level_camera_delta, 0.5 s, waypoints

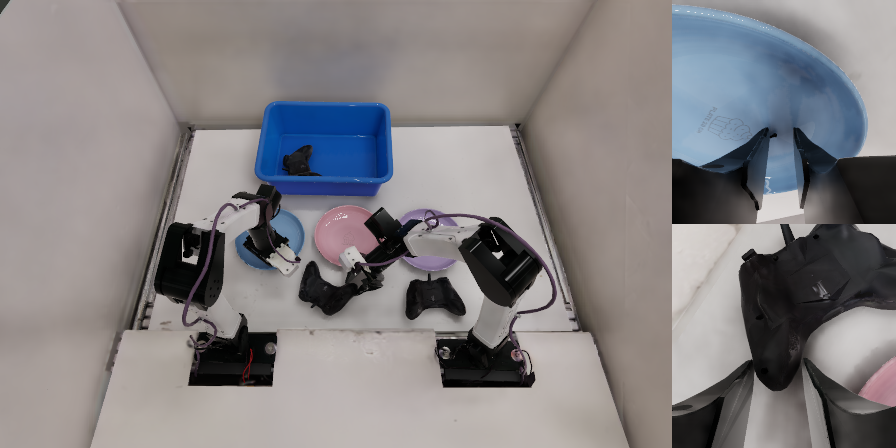R 33 929 329, -75 49 -45, -51 2 86, 38. L -216 944 447, 3 100 -5, -64 -2 -77, 23. Camera 967, -1 87 49, 100 1 0

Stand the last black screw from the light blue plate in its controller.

R500500500500500500498 L500504507501500499501
